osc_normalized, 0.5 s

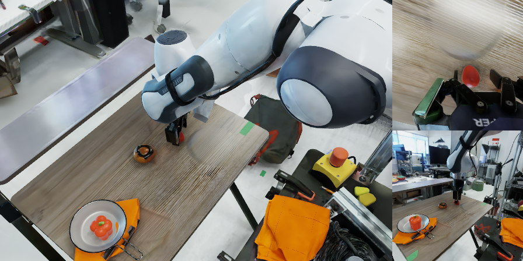R 673 -86 34, -1 -1 -100, -39 92 0, 69. Camera 233 384 830, 40 -50 -77, -78 -63 0

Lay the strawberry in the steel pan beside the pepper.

[0.001, 0.000, -0.003, 0.000, 0.000, 0.000, -0.54]
